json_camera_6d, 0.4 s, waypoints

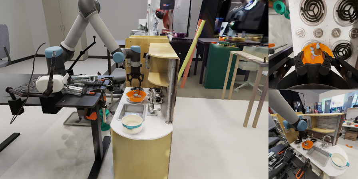R 9 -40 1388, -1 93 37, 99 4 -9, 60. Camera 601, 0 -93 -37
{"arm": {"position": [0.009, -0.040, 1.388], "rotation": [0.103, -0.372, 0.923, 0.995, 0.044, -0.094], "gripper": 0.060}}

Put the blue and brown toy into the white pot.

{"arm": {"position": [0.021, 0.014, 1.394], "rotation": [-0.033, -0.374, 0.927, 0.999, -0.012, 0.031], "gripper": 0.060}}
